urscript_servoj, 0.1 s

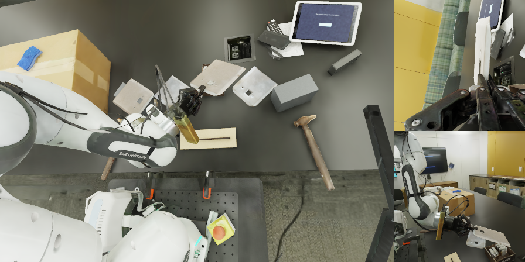R joints 48 29 -30 -151 -124 114 78, 502 -74 270, 79 -59 -19, -32 -12 -94, 5. Camera 147 -203 954, 28 20 -94, 3 -98 -20
servoj([0.8317, 0.5005, -0.5323, -2.6292, -2.1571, 1.9815, 1.3561])
rq_move(240)

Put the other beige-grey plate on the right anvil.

servoj([0.7547, 0.6086, -0.5589, -2.5621, -2.2355, 1.9432, 1.4792])
rq_move(254)
